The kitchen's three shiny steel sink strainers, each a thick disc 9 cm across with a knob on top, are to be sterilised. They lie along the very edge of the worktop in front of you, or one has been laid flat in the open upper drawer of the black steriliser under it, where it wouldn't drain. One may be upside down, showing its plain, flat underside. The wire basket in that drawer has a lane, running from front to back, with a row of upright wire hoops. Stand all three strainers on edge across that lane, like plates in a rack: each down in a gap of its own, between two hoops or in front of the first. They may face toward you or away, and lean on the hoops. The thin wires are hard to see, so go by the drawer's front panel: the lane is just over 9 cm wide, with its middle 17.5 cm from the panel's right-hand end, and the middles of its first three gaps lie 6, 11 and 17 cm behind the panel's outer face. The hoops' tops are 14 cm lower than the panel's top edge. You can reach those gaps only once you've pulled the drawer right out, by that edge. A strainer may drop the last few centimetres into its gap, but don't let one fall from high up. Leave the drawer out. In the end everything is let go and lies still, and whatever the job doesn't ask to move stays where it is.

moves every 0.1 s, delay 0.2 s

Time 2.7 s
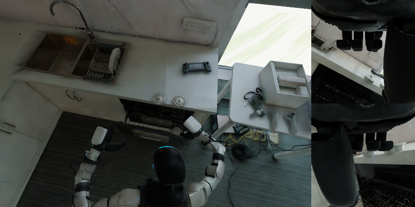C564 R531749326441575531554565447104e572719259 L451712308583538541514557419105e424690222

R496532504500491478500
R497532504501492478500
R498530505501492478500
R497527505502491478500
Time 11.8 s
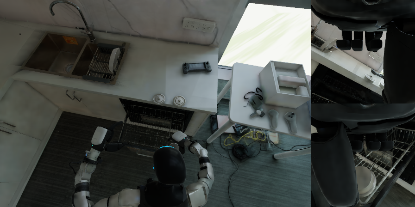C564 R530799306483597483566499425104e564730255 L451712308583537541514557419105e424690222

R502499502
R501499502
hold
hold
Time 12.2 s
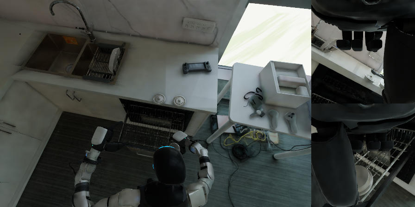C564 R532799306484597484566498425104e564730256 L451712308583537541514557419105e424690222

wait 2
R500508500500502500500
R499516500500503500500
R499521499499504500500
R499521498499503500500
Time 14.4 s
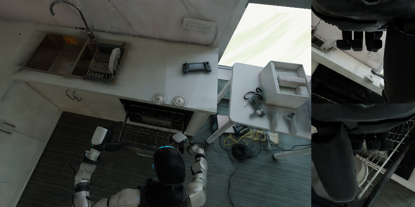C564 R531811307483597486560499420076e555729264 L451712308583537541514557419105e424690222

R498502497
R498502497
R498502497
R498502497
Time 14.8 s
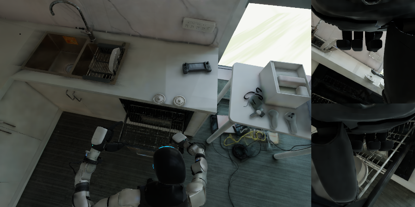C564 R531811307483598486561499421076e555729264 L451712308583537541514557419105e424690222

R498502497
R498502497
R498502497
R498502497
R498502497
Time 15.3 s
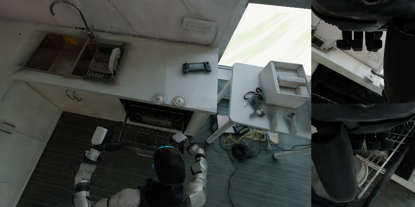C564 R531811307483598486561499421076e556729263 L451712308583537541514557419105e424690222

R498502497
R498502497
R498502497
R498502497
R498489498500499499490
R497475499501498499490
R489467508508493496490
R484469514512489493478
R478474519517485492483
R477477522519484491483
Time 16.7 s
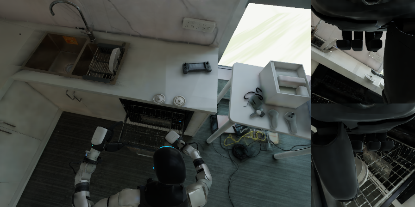C564 R522801310499600505578504438065e561733253 L451712308583537541514557419105e424690222

R480494524519485489490
R481496523519485489490
R483499520518485489490
R487503518518486489490
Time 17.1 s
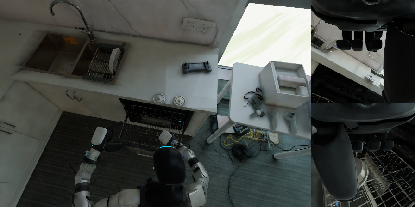C564 R514800316507596525589505454065e557734255 L451712308583537541514557419105e424690222

R493501513513491492490
R495502512513491492490
R495502512514490492490
R497503510513491493490
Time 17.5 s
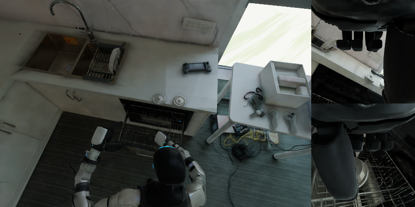C564 R510802319511590542595502469065e553735257 L451712308583537541514557419105e424690222

R498502508509494496490e498497507
R500501508507497498490e499495508
R499504504504498499490
R500505504504499499490
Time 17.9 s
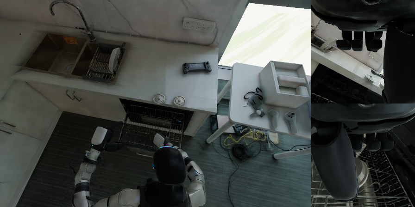C564 R508805321513584553598499478065e550735258 L451712308583537541514557419105e424690222

R500504505504498499490
R500501507504498499490
R501498507504499499490
R501496507503500499490
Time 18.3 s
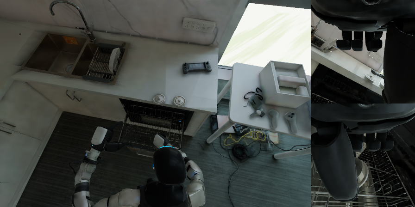C564 R508808320512583555598499480065e549735259 L451712308583537541514557419105e424690222

R499494507503500500490
R499495505
R499495506
R499496505
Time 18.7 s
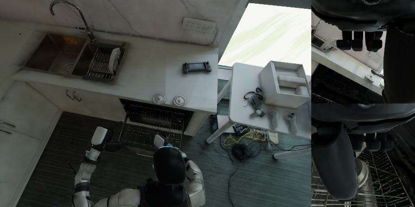C564 R509808321513582556598498480065e548735259 L451712308583537541514557419105e424690222

R499497504
R500498502
R500499502
hold
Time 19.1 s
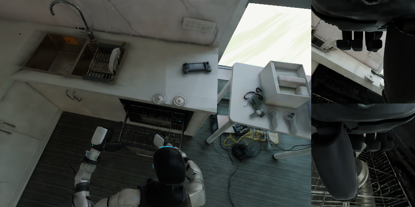C564 R508808321512581557598498481065e548735260 L451712308583537541514557419105e424690222

hold
hold
hold
R500503499
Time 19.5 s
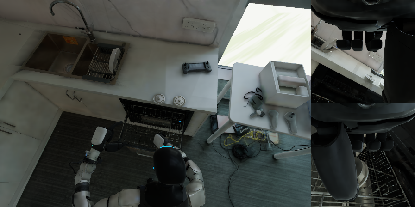C564 R508807322512581557598499481065e547735260 L451712308583537541514557419105e424690222

R499505498
R499507498
R499505499
R500503499
R499500499500499500540
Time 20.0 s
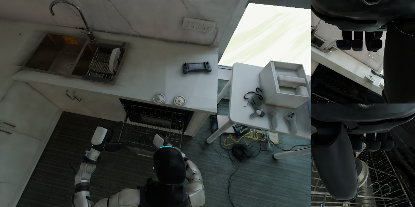C564 R508809321512581557598499480065e546735260 L451712308583537541514557419105e424690222

R499500500500499500540
R498500499500499500530
R500502498500500500513
R500502498499500500508
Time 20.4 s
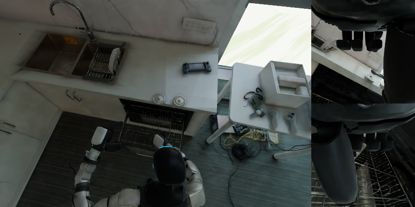C564 R508809322512581558598499481089e545735260 L451712308583537541514557419105e424690222

R501502498499500500505
R500502497
R500501498
R499501498
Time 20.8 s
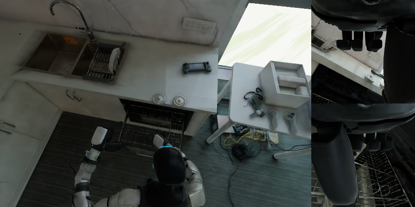C564 R508809322512581558598499481095e545735260 L451712308583537541514557419105e424690222

hold
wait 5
R498488492
R496476483
R494465489501505507500
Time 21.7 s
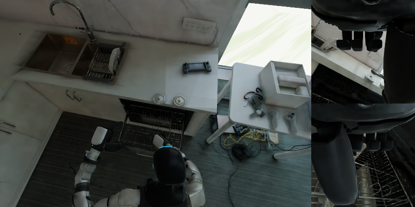C564 R508809321513581557598498481095e547735259 L451712308583537541514557419105e424690222

R489461500501510515500
R498461510501515519500
R506460515501517520500
R509460516501518520500e516495492
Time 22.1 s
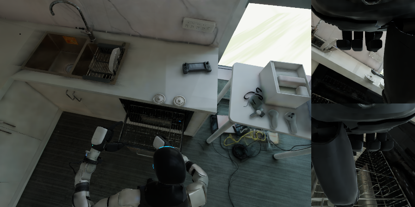C564 R507801316510583555597505475095e556735254 L451712308583537541514557419105e424690222

R509459516501518520500
R512460516501518520500
R512460516501517520500
R516460518501517520500
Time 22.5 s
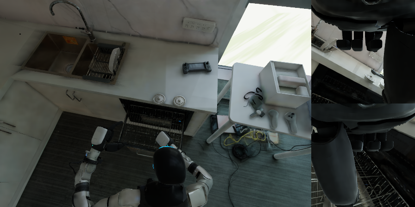C564 R509789319502585552587524457095e562733251 L451712308583537541514557419105e424690222

R517459518501518520500
R519460518501518519500
R520459519502518519500
R521460519502518518500
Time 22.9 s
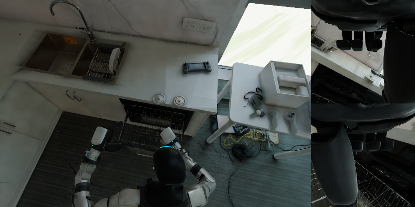C564 R513778323492586550569540440095e565733248 L451712308583537541514557419105e424690222

R522461519502518519500
R523462519502518518500
R523462518501518518500
R523463518501518518500
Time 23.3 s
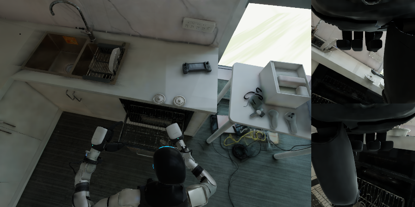C564 R518767328484585551546552428095e566733246 L451712308583537541514557419105e424690222

R524464517501518518500
R524467517501517518500
R525467518501517518500
R524467518502517518500
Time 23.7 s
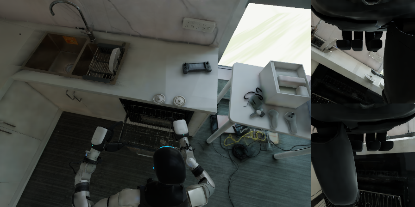C564 R523758333476582552518557420095e564734245 L451712308583537541514557419105e424690222

R524468518502518517500
R523470517501518517500
R523472517500518517500
R523475516500518517500
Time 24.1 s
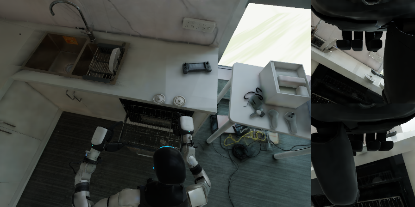C564 R528749339469577556490556418095e559736248 L451712308583537541514557419105e424690222

R522478515500518517500
R521480515500518516500
R521483515500518516500
R521486515499518516500
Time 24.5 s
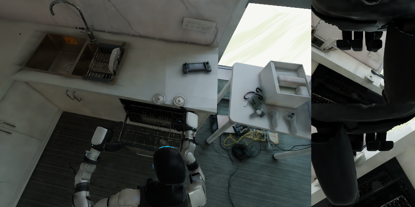C564 R533740345464570561462549421095e553736253 L451712308583537541514557419105e424690222

R519488515499518516500
R518489515499518515500
R516491515499518515500
R514493514499517515500
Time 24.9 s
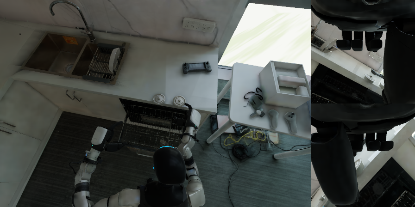C564 R537736350461564567438535430095e545734260 L451712308583537541514557419105e424690222

R512496514499517515500
R508498509499511509500
R504499509499510508500
R501497510500509507500
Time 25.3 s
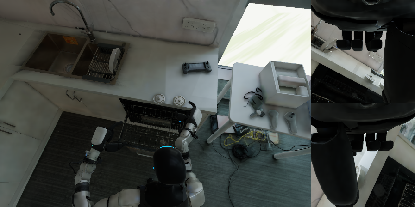C564 R540734355463558573419519444095e536731266 L451712308583537541514557419105e424690222

R501496510500510508500
R500497509500508507500
R498497509501508507500
R496497510501507507500
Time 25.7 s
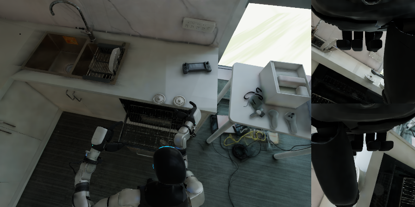C564 R541735358465555576411507454095e530727269 L451712308583537541514557419105e424690222

R496495510502506506500
R497492508502503502500
R496490506
R496488505503499497500
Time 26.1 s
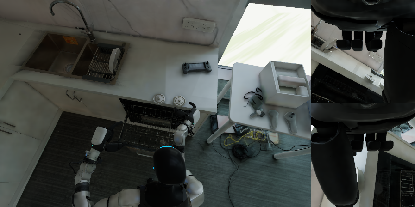C564 R541738360467553578407496463096e526724271 L451712308583537541514557419105e424690222

R495486505503499496500
R494485505504498496500
R494486505503498496500
R496488504503498497500
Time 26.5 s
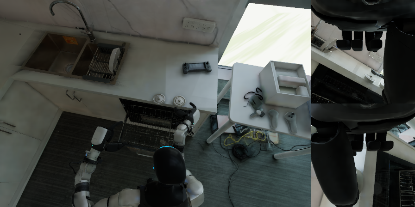C564 R542738360468553578407495465096e526723271 L451712308583537541514557419105e424690222

R499492502
R500496501
R501498500
R501498500
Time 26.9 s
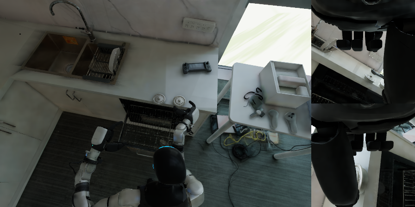C564 R540736361467552579407498463096e526722271 L451712308583537541514557419105e424690222

hold
hold
hold
hold
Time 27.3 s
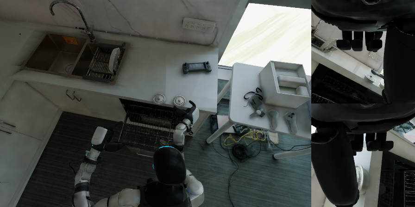C564 R540735361468552579407499463096e525722272 L451712308583537541514557419105e424690222

R497505507
R495509513
R493513517
R491514516
R492511513
R495507508
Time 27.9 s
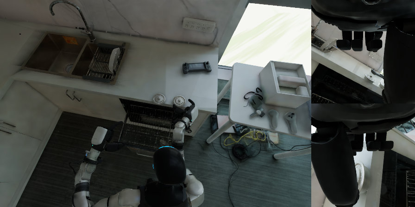C564 R539737365468552579407500463096e525721273 L451712308583537541514557419105e424690222

R496505506
R497505507
R497505508
R496505508
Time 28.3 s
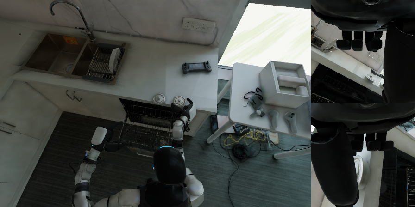C564 R537740368468552579407499463096e526719274 L451712308583537541514557419105e424690222

R496505507
R496504506
R498502504500500501460
R498500502500500501460
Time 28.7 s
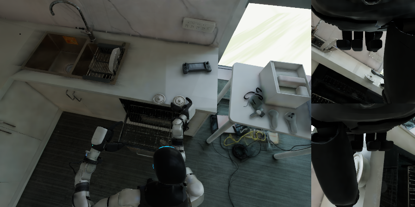C564 R537741370468552579407500463096e526717276 L451712308583537541514557419105e424690222

R499499501500501501480
R499499501500501501479
R499499501500500501479
hold
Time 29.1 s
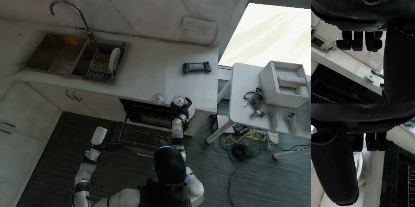C564 R536742371468553579407500463086e527716276 L451712308583537541514557419105e424690222

hold
hold
hold
hold
